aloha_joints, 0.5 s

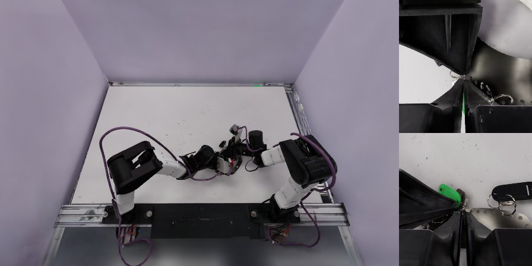R joints 15 99 25 36 -47 3, 274 -103 23, 34 84 -42, 70 -52 -48, 2. L joints -59 110 46 31 -1 46, 261 -77 26, 44 -71 -55, -80 -2 -61, 3. Camera -110 11 854, 52 -1 -86, -1 -100 0
[-1.032, 1.916, 0.807, 0.532, -0.013, 0.797, 0.04, 0.256, 1.734, 0.445, 0.635, -0.813, 0.052, 0.02]

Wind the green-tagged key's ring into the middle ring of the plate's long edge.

[-1.031, 1.923, 0.797, 0.532, -0.035, 0.804, 0.00, 0.256, 1.736, 0.450, 0.617, -0.811, 0.046, 0.00]
